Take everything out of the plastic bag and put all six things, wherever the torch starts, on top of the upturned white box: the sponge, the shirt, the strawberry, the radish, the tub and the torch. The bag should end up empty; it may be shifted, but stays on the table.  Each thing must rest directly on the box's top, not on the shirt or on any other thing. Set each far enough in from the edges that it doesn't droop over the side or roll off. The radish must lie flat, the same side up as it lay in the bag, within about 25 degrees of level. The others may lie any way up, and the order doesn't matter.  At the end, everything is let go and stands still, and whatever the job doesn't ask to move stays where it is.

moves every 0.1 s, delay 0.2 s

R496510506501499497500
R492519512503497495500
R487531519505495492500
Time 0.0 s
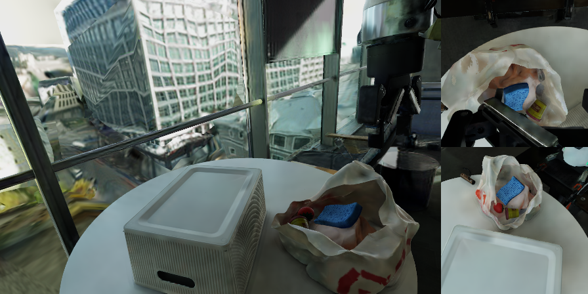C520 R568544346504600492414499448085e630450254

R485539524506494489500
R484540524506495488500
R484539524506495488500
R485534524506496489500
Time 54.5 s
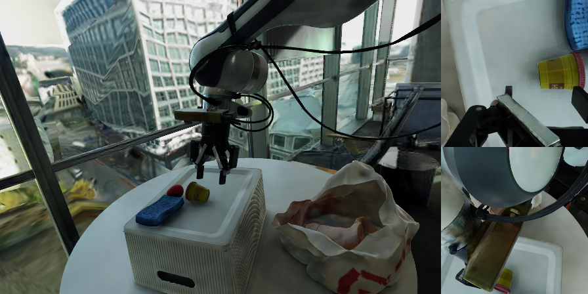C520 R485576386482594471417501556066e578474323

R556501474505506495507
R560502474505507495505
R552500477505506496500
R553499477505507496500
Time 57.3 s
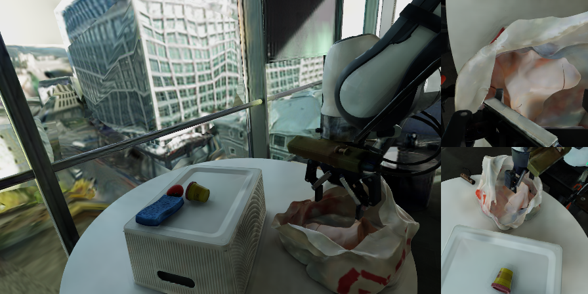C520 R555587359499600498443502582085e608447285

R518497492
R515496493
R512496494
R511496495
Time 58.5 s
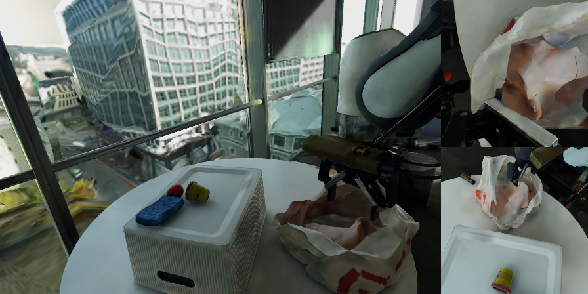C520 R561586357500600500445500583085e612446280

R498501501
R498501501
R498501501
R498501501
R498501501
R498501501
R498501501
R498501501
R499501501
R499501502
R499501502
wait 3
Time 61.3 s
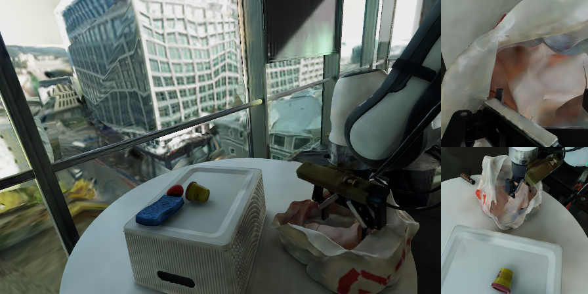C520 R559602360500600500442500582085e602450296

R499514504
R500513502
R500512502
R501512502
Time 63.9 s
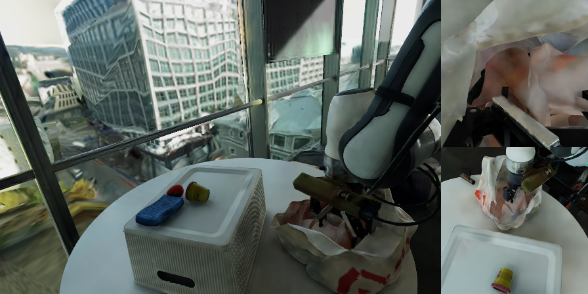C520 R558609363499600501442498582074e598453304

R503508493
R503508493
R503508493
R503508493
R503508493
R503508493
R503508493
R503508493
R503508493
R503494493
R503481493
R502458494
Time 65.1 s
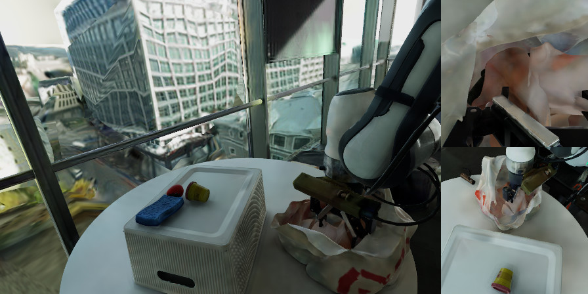C520 R558609363499600501442498582073e598453303

R501438494498501499460
R497423495498501500460
R494415496499501500460
R491413495499501501460
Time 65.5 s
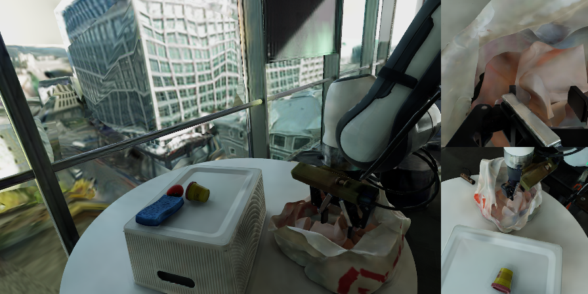C520 R557601364500600501442500582055e602451297

R489414494499501501460
R488416494498501501466
R486419494498501501474
R487429493498502501483
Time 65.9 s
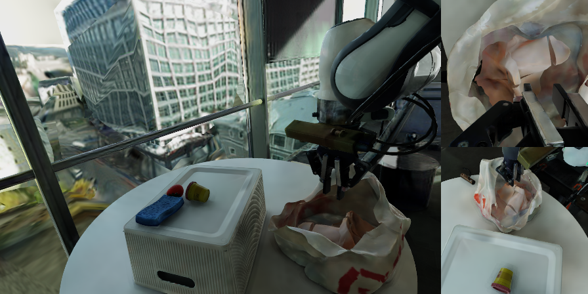C520 R555577367501600501442499581022e610447283

R488439492498502501492
R491460489497502501500
R494478488497502501500
R495490487497503501500
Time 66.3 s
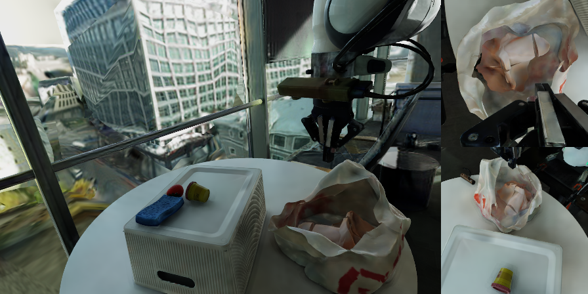C520 R552557370501600502441498581000e615446276

R496495486497503501500
R496495486497503501500
R496495486497502501500
R497495489498502501500
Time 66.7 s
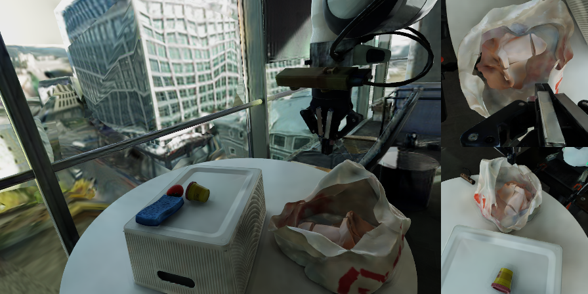C520 R552554369500600502441498581000e615446275

R500495493
R502496497
R503498499
R503500500
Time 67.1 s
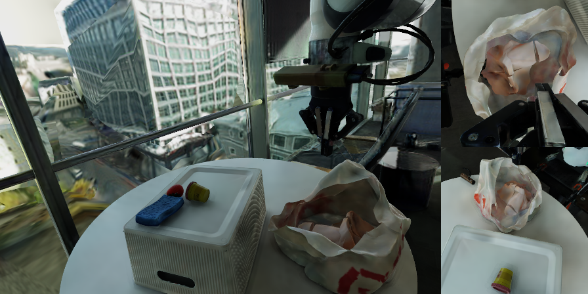C520 R550553366500600500442500582000e616446274

R502502500
R501503500
R501503500
R500502500
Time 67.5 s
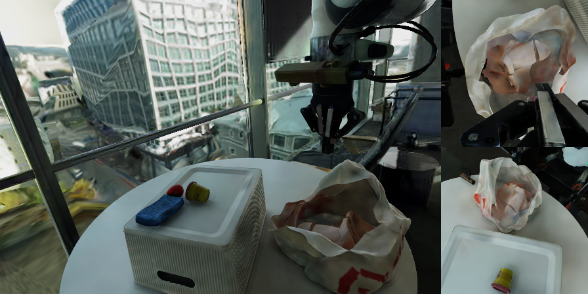C520 R551552366499600500443500582000e616446273

hold
hold
hold
R499507501500492500514
R499512501500484499512
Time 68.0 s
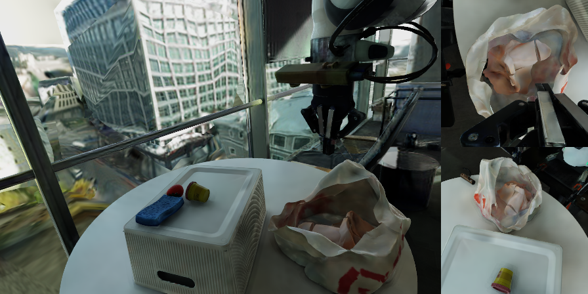C520 R551553366500600500443500582000e616446273

R498517502501477499521
R497521503501474499513
R496523505502472499522
R495523505502471499515
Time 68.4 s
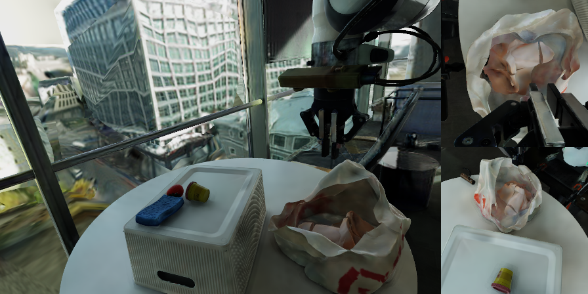C520 R551555365500600499433501574017e616446273

R496523506502471499524
R497522507502471499518
R498522508502471498522
R499522508503471498513
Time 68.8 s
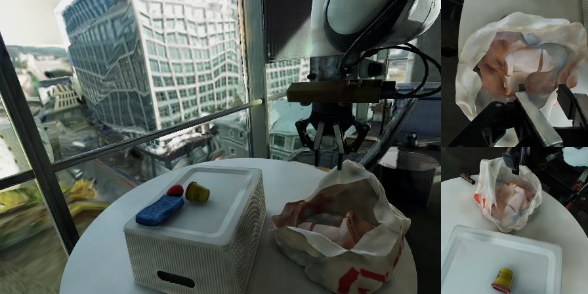C520 R550561365500600499416501554042e614446275

R499522508503470498530
R499523508503470498523
R499523508503470498515
R499523508503470498507
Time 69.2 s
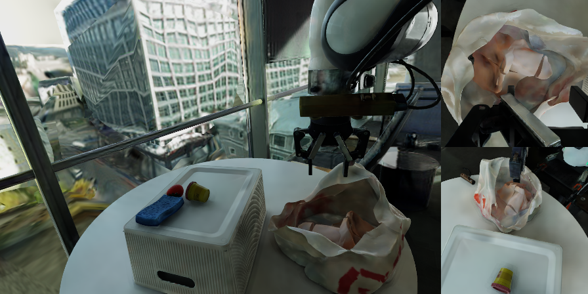C520 R550567365501600500404501529066e613446278

R498522507503470498500
R498522507503470498500
R498522507503470498500
R499522508503470498500
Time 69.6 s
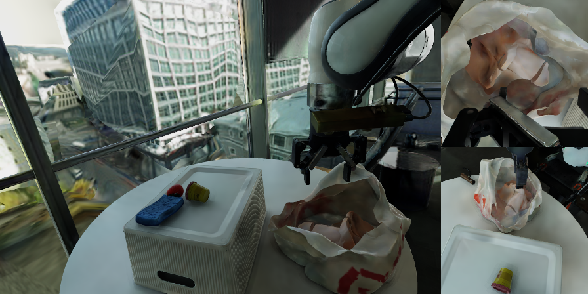C520 R549572365501600501400501502077e611446281

R499523508503470498500
R499523508503470498500
R498523507502470498500
R498523507502470498500
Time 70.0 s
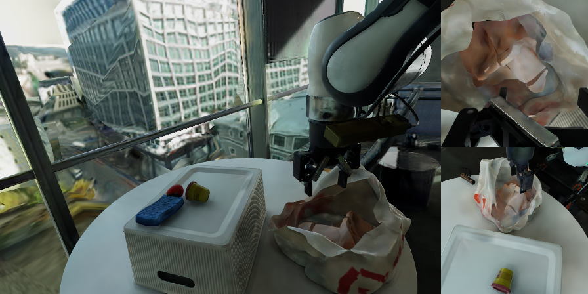C520 R549578365501600502403501475077e609447284

R498521508503472498500
R498519508503475498500
R499517507503478498500
R499512507503484498500
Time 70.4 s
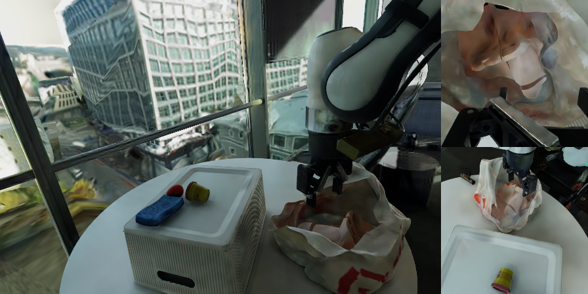C520 R549584365501600503413502451077e607447288

R499511507503485499500
R499511507503484499500
R499512507503483499500
R499512506502483499500
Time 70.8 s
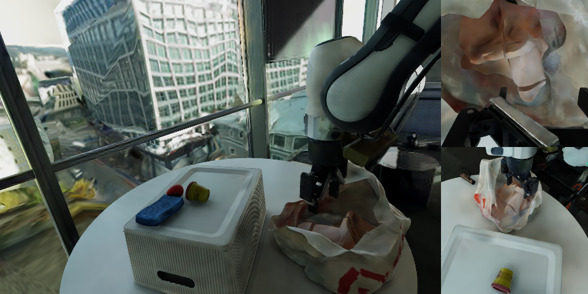C520 R548587365501600503421503439077e605448290

R499510506502487499500
R499507506502491499500
R499505506503494499500
R498504506503495499500
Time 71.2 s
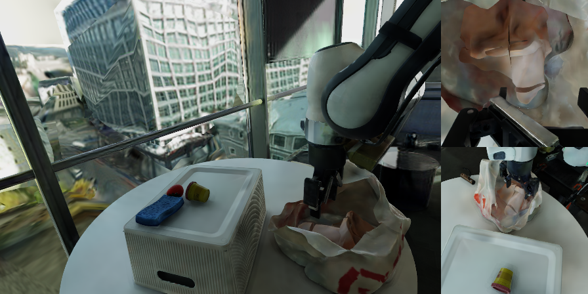C520 R549589365501600504429503430077e604448291

R499503506503496499500
R499503506502496499500
R499503505502497499500
R499503504
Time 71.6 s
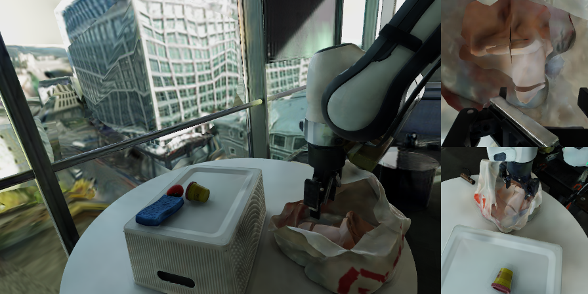C520 R548589366501600505430504428077e604449292

R499502503
R499500502
hold
R499498502
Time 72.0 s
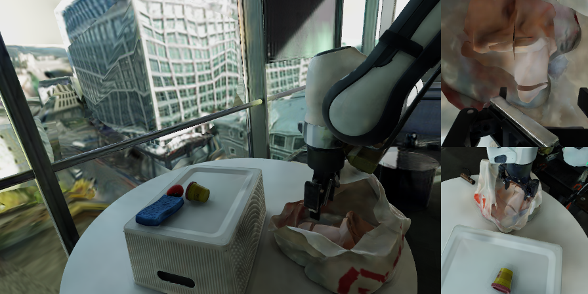C520 R548590366501600506432505427077e603449292

R499498501
R499499501
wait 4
R501513500
R501525501
R501539503
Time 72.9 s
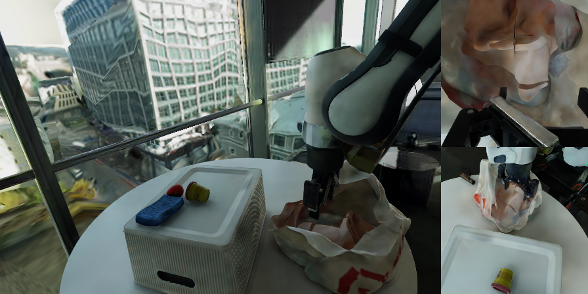C520 R548590367501600506432505427077e603449293

R501546503
R501545503
R501532503
R500525504
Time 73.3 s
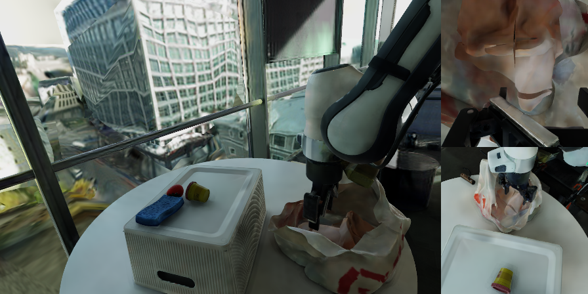C520 R548599367501600506433505426077e598451298

R499520505
R500518505
R501515504
R501514503
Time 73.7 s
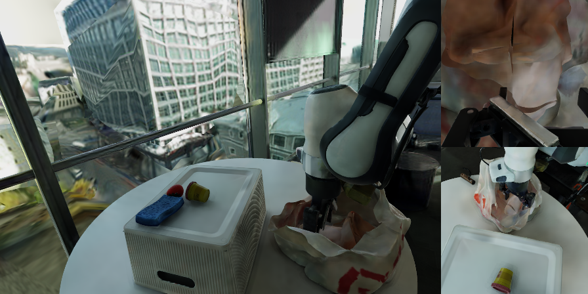C520 R548607367502600506433505426077e594455304

R502514502
R503515502
R503517501
R504519501
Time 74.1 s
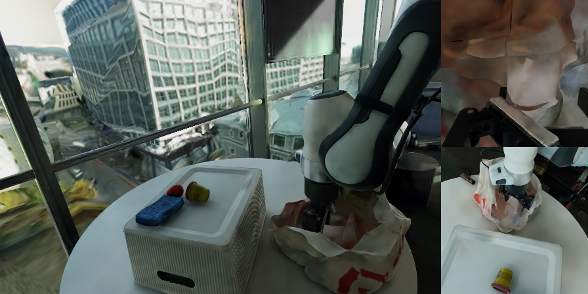C520 R548609368501600506433505426077e592456306

R504520501
R505517500
R506515499
R507513498
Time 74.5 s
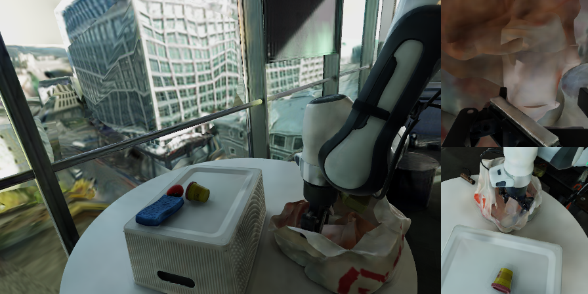C520 R547611369501600507433506426077e591457308

R507512498
R507512498
R507512498
R507511498
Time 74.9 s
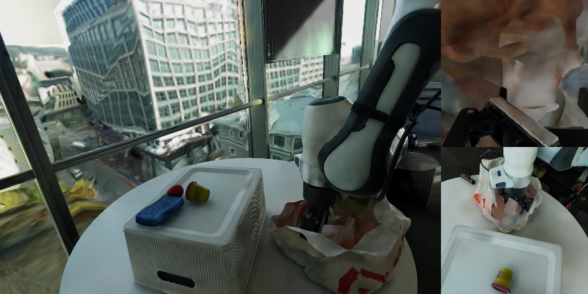C520 R547612369500600507433506426077e590457308

R507511498
R507511498
R507511498
R507511498
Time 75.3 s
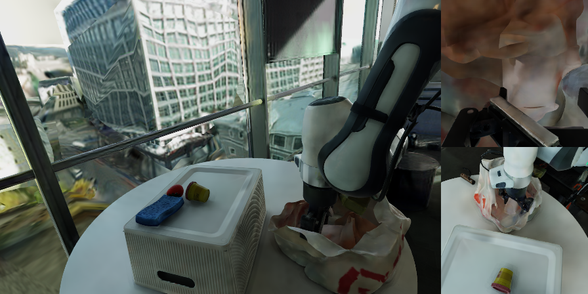C520 R547612369501600507433506426077e590457308

R508511500
R510511502
R512510504499502499489
R513510505499501499489
R511509504499501499481
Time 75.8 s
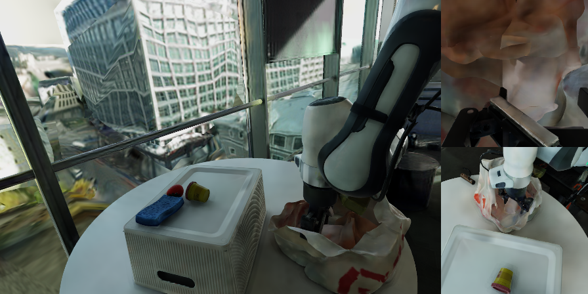C520 R547612369501600507433506426076e590458308

R508507502499500500490
R505505501499500500491
R505506500
R506506498
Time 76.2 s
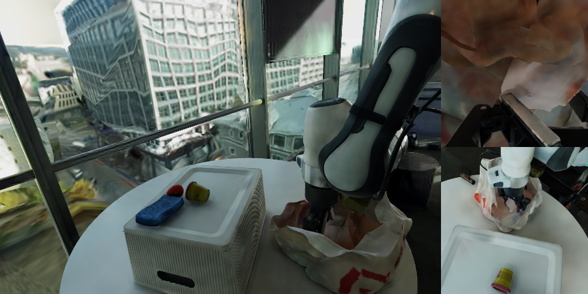C520 R549613370501600507432506427058e590458309

R506506498
R505506498
R504506497
R504505497
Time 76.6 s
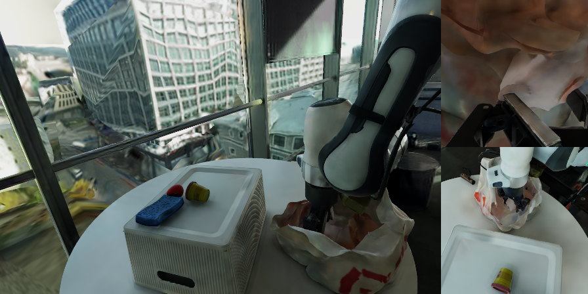C520 R549613371501600507431506427057e590458310

R503505497
R503505497
R503505497499499500460
R503505497499499500460
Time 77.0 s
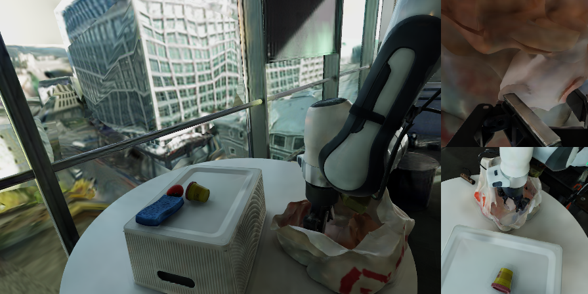C520 R549614371501600507431506428057e590458310

R503505497499499500460
R503505496499499500460
R503506494498499500460
R503506494498499500460
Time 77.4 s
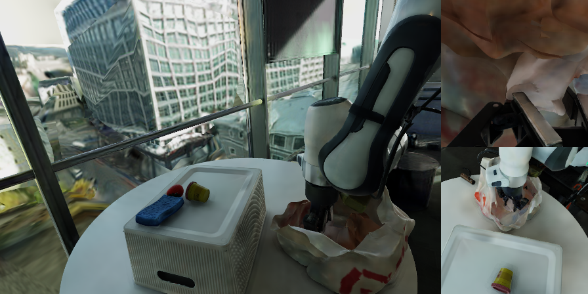C520 R549613372501600507431506427042e590458310

R503506493498499500460
R503506493
R503506493
R503506493
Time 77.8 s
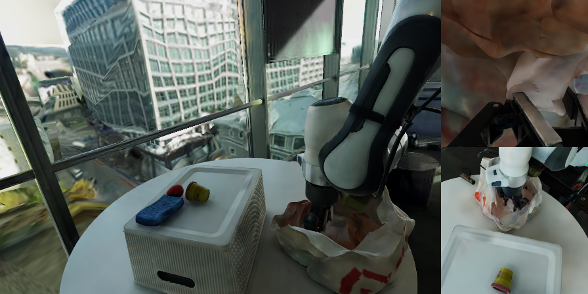C520 R549613372501600507432506427042e591458310

R503506493
R503506493
R503506493
R503506493
R503506493
R503506493
R503506493
R503506493
R503506493
R503503493
R503499493
R503494493
R503488492
R503481492
R502475491
R502477491
R501480492
R501483492
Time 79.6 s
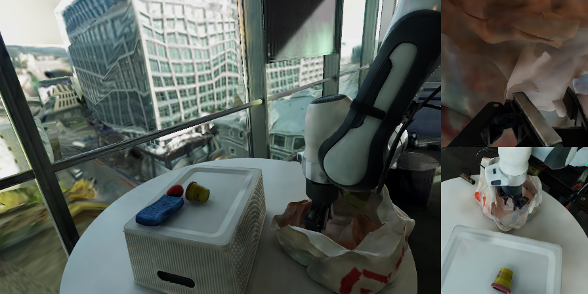C520 R550611372501600507432506427042e591458309

R502486491
R502488491
R502488491
R501489492
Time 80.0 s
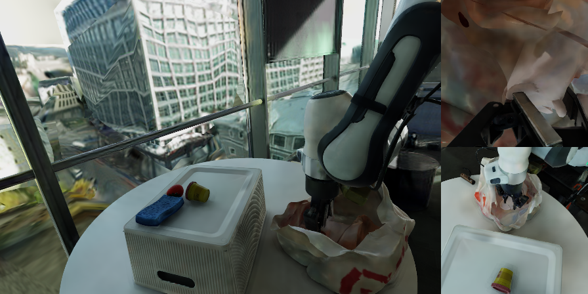C520 R550610372502600507432506427042e592456308

R501491494
R500495496
R500498498
hold
